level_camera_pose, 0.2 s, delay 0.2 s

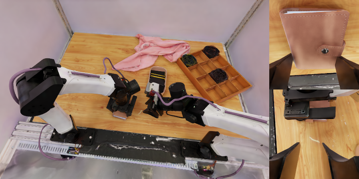R 53 616 262, -85 48 23, 26 1 96, 41. L -72 692 270, 1 99 14, 96 3 -29, 75. Camera 714, 0 86 50, 100 0 0
R513654316415548523526501596041 L482673317501599514596503471075

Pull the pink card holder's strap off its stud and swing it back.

R513654316415548523527501596040 L485673318504599516595501469088
